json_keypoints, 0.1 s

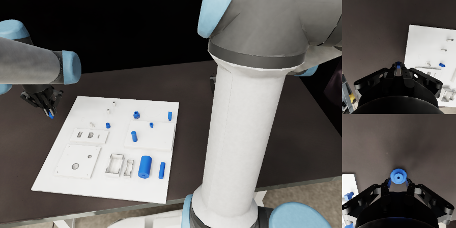R 511 -291 51, -1 1 -100, -26 -97 0, 46. L 538 301 72, 0 0 -100, -16 -99 0, 9. Camera -127 -14 708, 67 -8 -74, -15 -99 -2
{"right": {"points": [512.4, -291.4, 171.0, 519.5, -259.0, 51.1, 502.4, -322.6, 50.9]}, "left": {"points": [538.4, 300.6, 191.5, 535.7, 286.2, 71.5, 540.4, 315.1, 71.5]}}

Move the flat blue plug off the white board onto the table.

{"right": {"points": [502.1, -260.1, 212.3, 509.1, -231.9, 92.4, 494.1, -287.6, 92.3]}, "left": {"points": [494.8, 359.7, 184.2, 492.2, 349.9, 64.2, 496.9, 369.6, 64.2]}}
